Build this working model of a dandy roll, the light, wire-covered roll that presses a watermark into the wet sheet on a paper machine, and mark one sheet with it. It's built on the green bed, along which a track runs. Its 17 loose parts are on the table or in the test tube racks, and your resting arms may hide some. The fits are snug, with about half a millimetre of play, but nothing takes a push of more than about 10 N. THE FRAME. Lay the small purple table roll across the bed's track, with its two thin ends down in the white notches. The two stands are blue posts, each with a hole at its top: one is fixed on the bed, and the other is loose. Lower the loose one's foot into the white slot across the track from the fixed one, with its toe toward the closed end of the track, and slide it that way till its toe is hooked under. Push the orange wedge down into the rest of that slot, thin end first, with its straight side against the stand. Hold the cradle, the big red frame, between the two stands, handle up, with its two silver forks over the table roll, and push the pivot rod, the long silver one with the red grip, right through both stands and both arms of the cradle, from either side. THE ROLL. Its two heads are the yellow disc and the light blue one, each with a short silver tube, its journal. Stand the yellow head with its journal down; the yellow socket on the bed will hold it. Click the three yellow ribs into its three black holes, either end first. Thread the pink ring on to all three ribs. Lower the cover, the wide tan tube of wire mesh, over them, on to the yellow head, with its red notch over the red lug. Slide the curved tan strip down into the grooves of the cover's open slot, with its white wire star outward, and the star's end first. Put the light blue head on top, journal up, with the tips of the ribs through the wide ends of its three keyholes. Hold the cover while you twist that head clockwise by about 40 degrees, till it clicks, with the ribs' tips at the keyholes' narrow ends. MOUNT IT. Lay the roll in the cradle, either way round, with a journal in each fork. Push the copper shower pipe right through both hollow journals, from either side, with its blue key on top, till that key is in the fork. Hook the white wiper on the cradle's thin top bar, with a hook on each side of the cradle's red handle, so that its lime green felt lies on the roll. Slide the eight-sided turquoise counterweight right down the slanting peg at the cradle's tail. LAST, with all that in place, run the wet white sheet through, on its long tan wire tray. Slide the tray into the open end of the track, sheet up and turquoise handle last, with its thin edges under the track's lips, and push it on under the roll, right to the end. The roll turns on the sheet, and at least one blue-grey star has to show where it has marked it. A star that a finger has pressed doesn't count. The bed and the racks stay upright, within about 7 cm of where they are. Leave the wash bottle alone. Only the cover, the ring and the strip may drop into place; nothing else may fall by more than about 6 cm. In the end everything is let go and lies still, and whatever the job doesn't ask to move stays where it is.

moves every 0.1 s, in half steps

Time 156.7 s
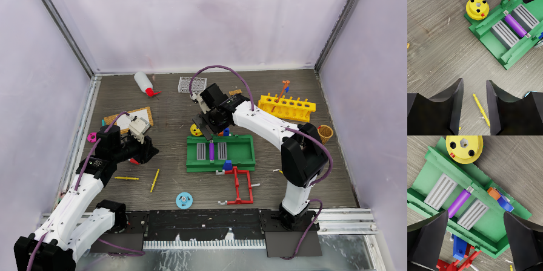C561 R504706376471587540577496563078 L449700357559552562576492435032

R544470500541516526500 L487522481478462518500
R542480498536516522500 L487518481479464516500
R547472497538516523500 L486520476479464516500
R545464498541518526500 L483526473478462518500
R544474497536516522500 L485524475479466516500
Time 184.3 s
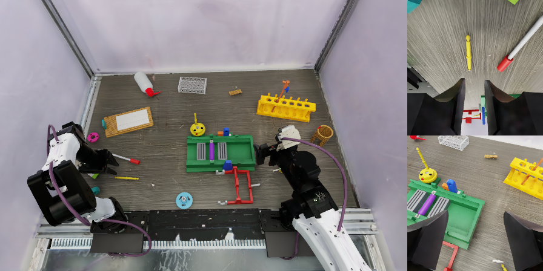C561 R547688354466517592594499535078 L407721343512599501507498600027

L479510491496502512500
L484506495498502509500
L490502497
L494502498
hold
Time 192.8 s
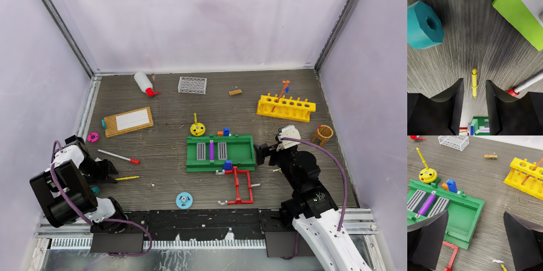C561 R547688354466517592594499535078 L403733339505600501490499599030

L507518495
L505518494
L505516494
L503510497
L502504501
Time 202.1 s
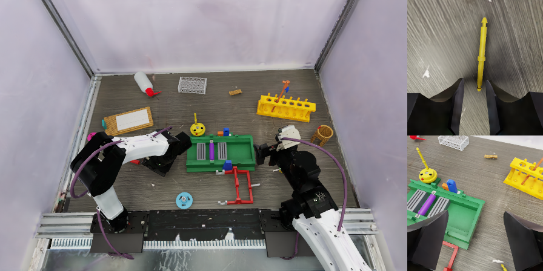C561 R547688354466517593594499535078 L448734349453586518539502592031

L500504513506506502500
L500500513506506502500
L500498513505506504500
L498498512505506504500
L498498512505506504500
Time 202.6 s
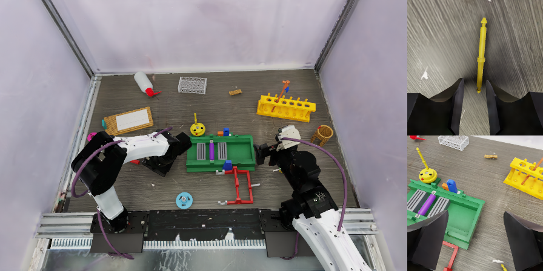C561 R547688354466517593594499535078 L448735350453586519540502592031

L500498510504506501500
L501498508504504501500
L501498506
hold
hold
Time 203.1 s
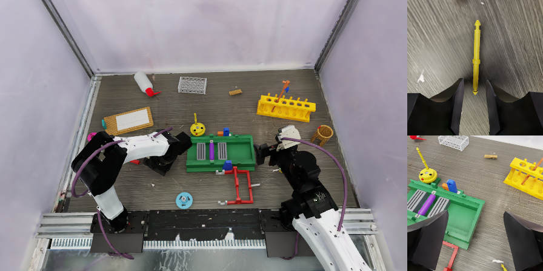C561 R547688354466517593594499535078 L448735351453585521542500591031

L500498497500500500469
L500498497500500500469
L500498497500500500480
L500498497500500500495
L498498499500500500495
L498498499500500500495
L498498499
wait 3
L501476498502504494495
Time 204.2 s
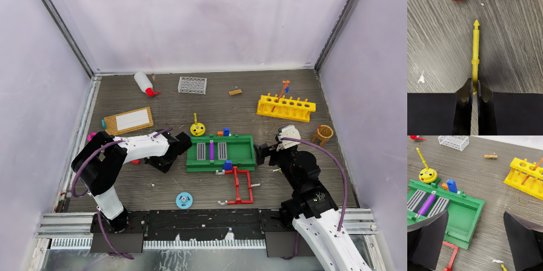C561 R547688354466517593594499535078 L448735351452585522542500591006

L501454498507508488495
L511426509505508475495
L520410519498506468495
L530418527486502460495
L543430532481502454495
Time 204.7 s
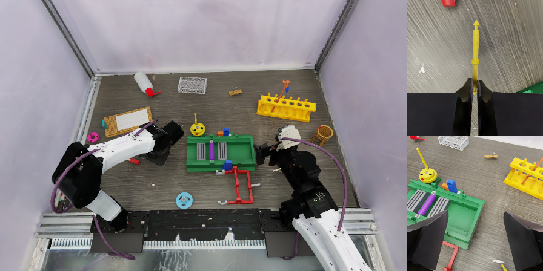C561 R547688354466517593594499535078 L449722355466590526542490590006

L550444530476504450495
L554450526476506444495
L560450528475506441495
L563454530477506440495
L566458530477506440495
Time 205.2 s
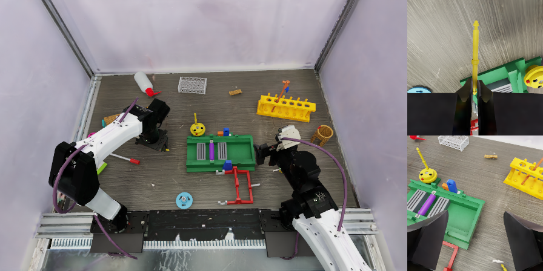C561 R547688354466517593594499535078 L454713363493599516536488592006

L567464531477506440495
L567466531475506439495
L568462534478506438495
L568460537479504437495
L568458537480504435495
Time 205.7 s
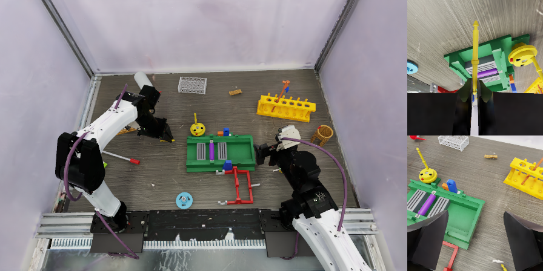C561 R547688354466517593594499535078 L461708369521598504532489594006

L569458538479504434495
L568456540480504432495
L567456541480502432495
L565456540483502432495
L566454543483502432495
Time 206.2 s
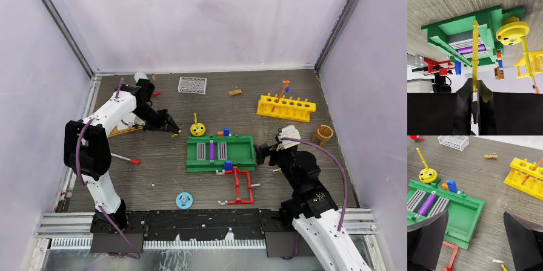C561 R547688354466517593594499535078 L468705376550587493527492596006

L565454547484500431495
L564454552485500429495
L561456552485500429495
L550458543491500441495
L546464542493500445495
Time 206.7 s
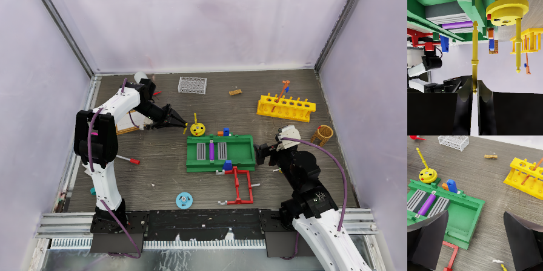C561 R547688354466517593594499535078 L475704381571569485524496597006

L540468540495498449495
L538472541496498451495
L531478538497498456495
L525480533498498465495
L519482528498498470495
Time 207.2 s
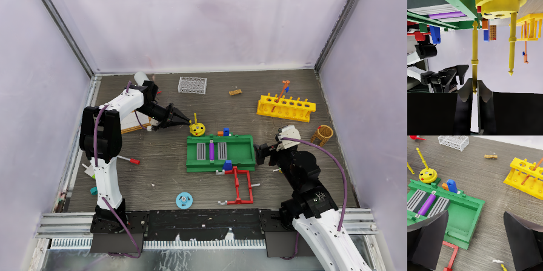C561 R547688354466517593594499535078 L479704384580557483523496597006

L515486525500496474495
L514490524499496476495
L514494521499498476495
L512496517496498479495
L510496513495498481495
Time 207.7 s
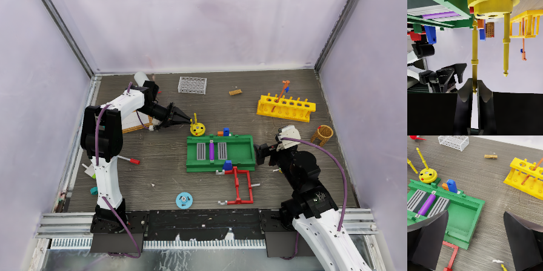C561 R547688354466517593594499535078 L480705386582555485522493597006

L510492510495498481495
L508488509495498481495
L508488509495500481495
L508486509495500481495
L508486509495500483495
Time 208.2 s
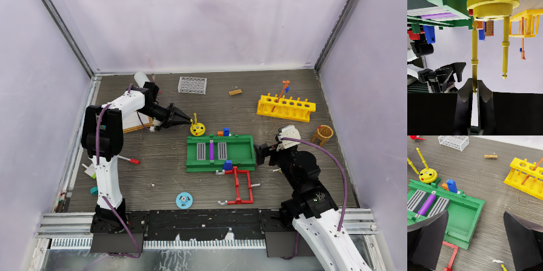C561 R547688354466517593594499535078 L480706386584552484522494597006

L507486508497500487495
L505480507500500490495
L505482507501500493495
L503486505
L502494504
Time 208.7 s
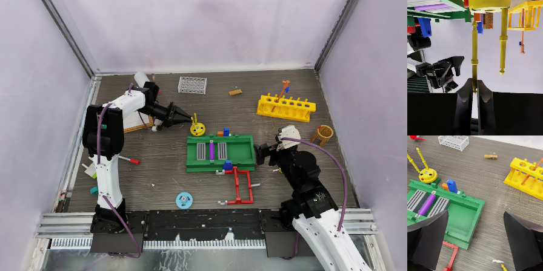C561 R547688354466517593594499535078 L481704387587547484521494598006

hold
hold
L498504499
L498504499
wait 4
L500508503
L502510504503500500495
L502516504500500500495
L502518501
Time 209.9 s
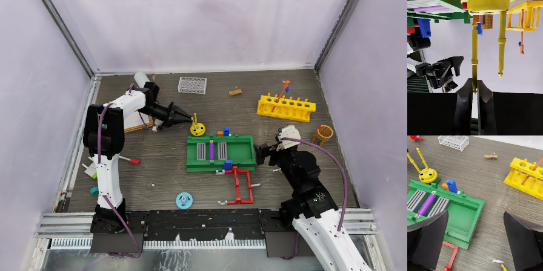C561 R547688354466517593594499535078 L481705388587547484521494598006

L500520500497500500495
L500520500496500502495
L500522497
L500522497494500501495
L500516497
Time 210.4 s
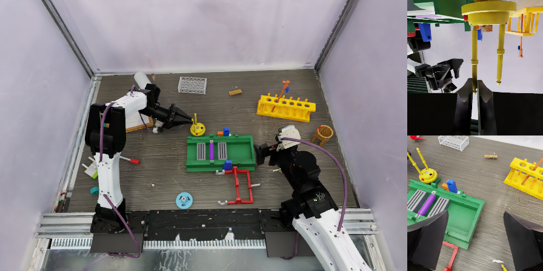C561 R547688354466517593594499535078 L481708388587547483521497598006

L500512497
L500506497
hold
hold
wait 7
L500508497499500502495
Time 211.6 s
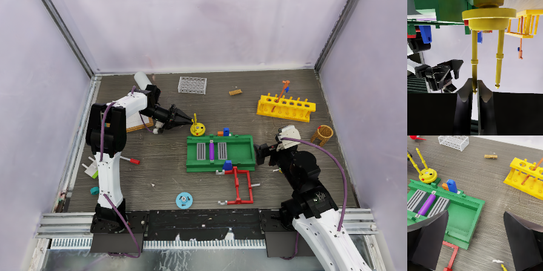C561 R547688354466517593594499535078 L481709388587547483521497598006

L497512497499500504495
L497514497
L497518497498500506495
L495524496498500509495
L495524496498500509495
L494530498497500510495
L493536497497500513495
L493538497497500513495
L491544495496500515495
L491550495496500517495
L489552494496500517495
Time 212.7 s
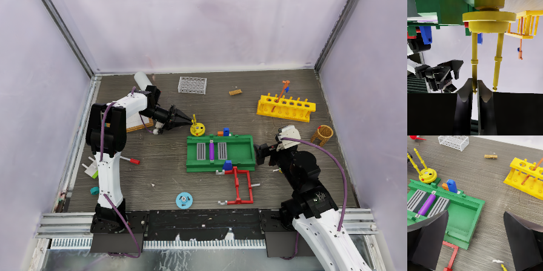C561 R547688354466517593594499535078 L481710388586547483521497598006

L489556494495500519495
L488554493496500520495
L489554491496500520495
L489560491495500522495
L488564490494500523495
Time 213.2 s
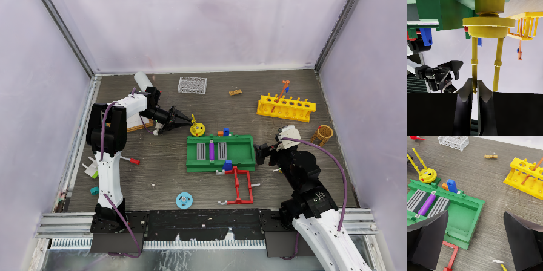C561 R547688354466517593594499535078 L481711388587547483521497598006

L488566490494502526495
L486570489493502528495
L486576489493500531495
L485580490493500531495
L484584487492500532495
L482590488492500535495
L482592488492500535495
L480598486491502536495
L480604486490500538495
L479606485491502539495
L479606485491502539495
L479606485490502541495
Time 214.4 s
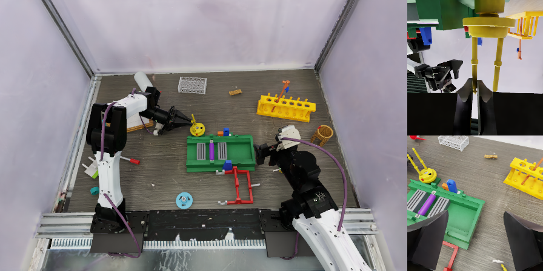C561 R547688354466517593594499535078 L481711388587546483520498598006

L480606484490502541495
L480606484492502542495
L479606485492502542495
L479606485492502542495
L479606485492502542495
L479606485492502542495
L482586488492500535495
L485568490496500527495
L489550491496500520495
L495532493499502514495
L498514496498502509495
L501496498500500503495
L501498498500500503522
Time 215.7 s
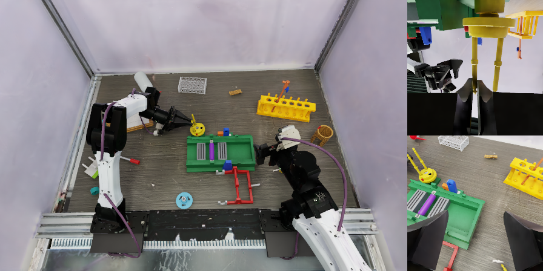C561 R547688354466517593594499535078 L481711388588545483520498598007

L501498498500500503522
L500500497500500503519
L500498497
hold
hold
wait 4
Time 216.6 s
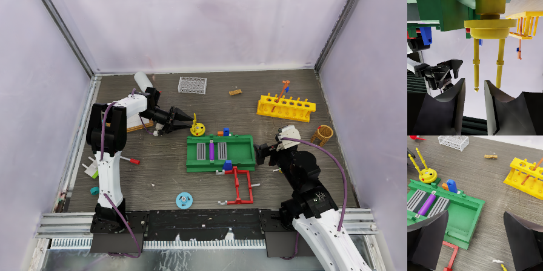C561 R547688354466517593594499535078 L481712388588545483520498598026

hold
hold
L500496500
L500494500
L500494500
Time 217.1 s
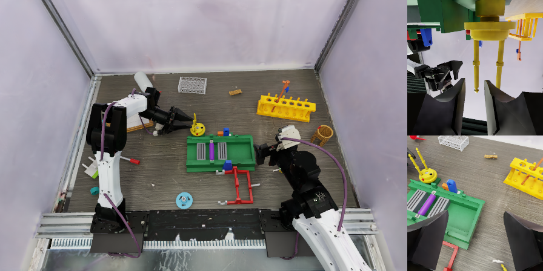C561 R547688354466517593594499535078 L481712388587546483520498598026

L500494500
L500494500
L500494500
L500494500
L500496500
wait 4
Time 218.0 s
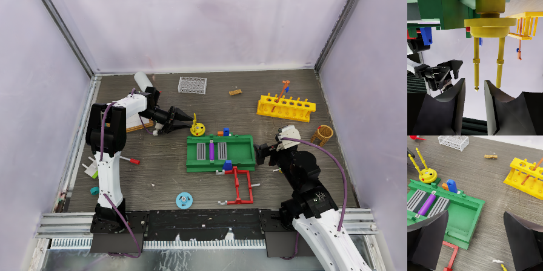C561 R547688354466517593594499535078 L481711388587546483520498598026

R507510498489496491460 L483486505506498499500
R515518494475490483460 L465472508513496497500
R520526488466486475463 L447458508523498498500
R519526482460480470490 L434450505530500498500
R509532474460472470494 L438458494539508503500
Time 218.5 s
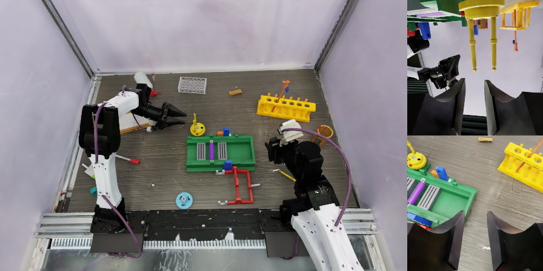C561 R552690355468534589593495535031 L473705390588546489517490598026

R507536469458470469500 L450470482545514508500
R511540470457470470500 L462480477552518512500
R512538469456470469500 L466484475556520514500
R515538469457472470500 L467492474556520514500
R515536469457472470500 L466498475554518516500
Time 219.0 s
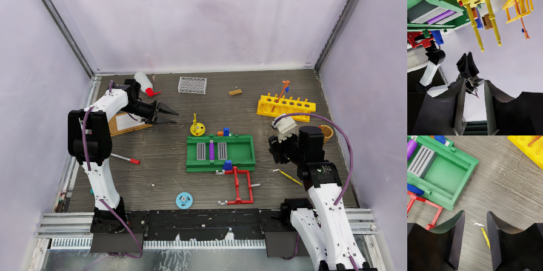C561 R555696352467561572587490549031 L467699386585553497526464589026

R516536467460474470500 L466504478556518517500
R521534468458474469500 L468506479557518515500
R524534468458476469500 L469504485560520515500
R528534469457478468500 L470504489563520515500
R531536468457480468500 L471504492564520516500
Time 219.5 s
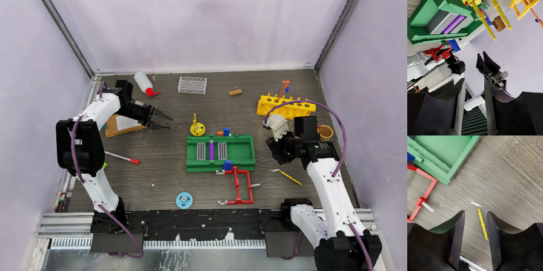C561 R559703349471582549578491562031 L461696379580560505538443573026

R532538467457480468500 L471504492564520516500
R532536467460480467500 L471504494564520516500
R532534467458478466500 L471504497564518516500
R532538467457478468500 L473506499564518516500
R534538468455478466500 L473506499564518516500
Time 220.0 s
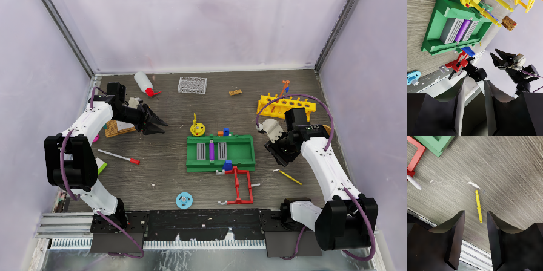C561 R565711346483596524570494571031 L457695374577562516549427549026

R532544467457480468500 L473502501566520517500
R531546468458480469500 L472502503566520517500
R525544472467482474500 L472502503566520517500
R523544475474486479500 L472504503566518517500
R516528477483490486500 L472502503566518517500
